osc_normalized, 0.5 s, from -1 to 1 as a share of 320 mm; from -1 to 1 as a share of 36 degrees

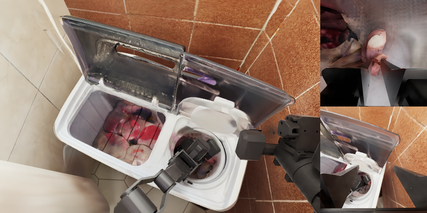R 352 -235 288, 77 -1 -63, -2 -100 0, 86. L 374 -180 -127, 34 -59 -73, 41 -60 69, 14. Camera 201 14 708, 43 2 -90, 4 -100 0

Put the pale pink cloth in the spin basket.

[0.000, 0.000, 0.000, 0.000, 0.000, 0.000, -1.00, 0.002, 0.002, -0.023, -0.038, 0.040, 0.057, 1.00]
